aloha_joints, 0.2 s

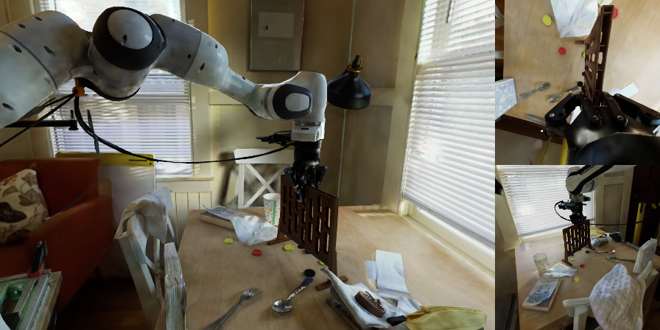R joints 30 53 -29 -66 24 112 90, 742 159 213, -2 -1 -100, 100 5 -2, 29. Camera 268 -519 494, 39 89 -23, 92 -39 1
[0.532, 0.916, -0.515, -1.148, 0.417, 1.954, 1.574, 0.33]

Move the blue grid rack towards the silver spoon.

[0.532, 0.921, -0.514, -1.144, 0.427, 1.970, 1.589, 0.00]
